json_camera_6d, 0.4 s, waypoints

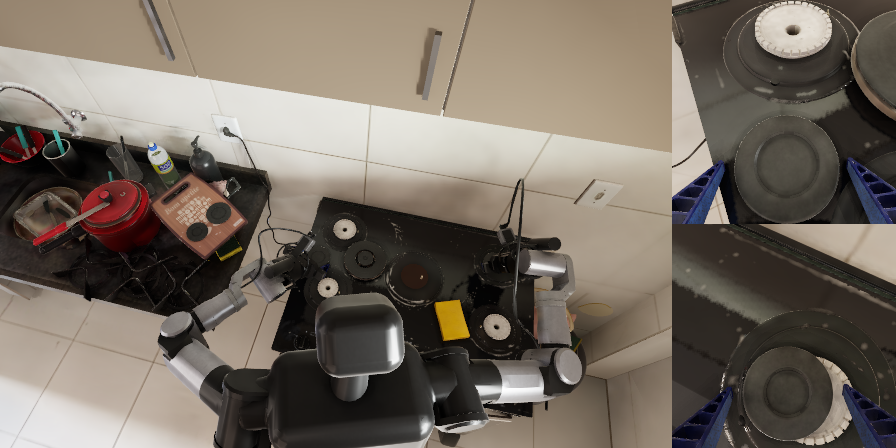R 527 123 1354, -11 0 99, 97 -22 10, 87. L -67 113 1403, 50 -20 84, 78 53 -34, 99. Camera 1251, -2 -52 -85
{"right": {"position": [0.527, 0.123, 1.354], "rotation": [-0.214, -0.977, -0.023, 0.971, -0.215, 0.105], "gripper": 0.087}, "left": {"position": [-0.067, 0.113, 1.403], "rotation": [0.381, -0.825, -0.418, 0.776, 0.531, -0.340], "gripper": 0.099}}

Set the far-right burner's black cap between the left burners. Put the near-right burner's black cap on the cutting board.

{"right": {"position": [0.528, 0.125, 1.356], "rotation": [-0.207, -0.978, -0.022, 0.973, -0.208, 0.100], "gripper": 0.055}, "left": {"position": [-0.066, 0.113, 1.403], "rotation": [0.379, -0.823, -0.423, 0.776, 0.532, -0.340], "gripper": 0.069}}
